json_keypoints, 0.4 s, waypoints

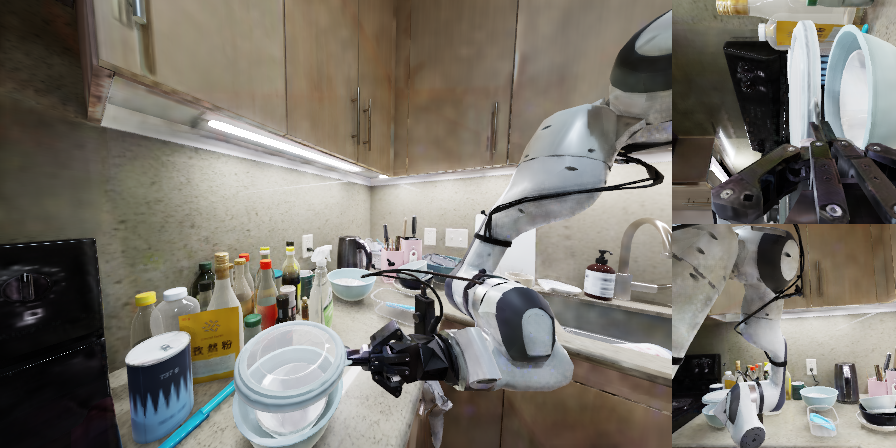R 443 308 129, 47 88 0, 0 0 -100, 3. Camera 176 480 391, 89 -46 -7, -46 -89 0
{"arm": {"points": [386.4, 202.3, 129.1, 442.9, 308.1, 140.4, 442.8, 308.1, 117.2]}}

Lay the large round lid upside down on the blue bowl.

{"arm": {"points": [386.1, 202.4, 92.2, 443.2, 307.9, 102.8, 443.2, 308.0, 82.5]}}
